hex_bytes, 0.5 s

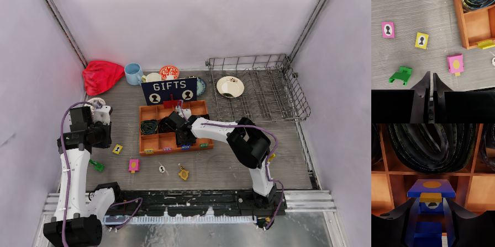R -19 945 443, -6 90 42, 99 1 13, 33. L -324 784 373, 8 82 56, 99 1 -16, 0. Camera 978, -2 87 50, 100 2 0

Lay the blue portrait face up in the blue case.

8057FF8007F7804813FFF800800800800800800FFF
